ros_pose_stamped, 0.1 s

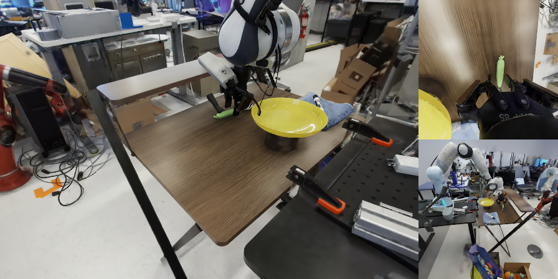R 663 -8 29, 19 -4 -98, 96 -18 19, 44. Camera 211 464 376, 63 -51 -58, -65 -76 -3
pose: {position: {x: 0.6632, y: -0.0075, z: 0.0287}, orientation: {x: 0.765, y: 0.636, z: 0.061, w: 0.074}}
gripper: {position: 0.0437}

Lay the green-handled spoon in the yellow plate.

pose: {position: {x: 0.6737, y: -0.0079, z: 0.0183}, orientation: {x: 0.765, y: 0.635, z: 0.067, w: 0.080}}
gripper: {position: 0.0440}
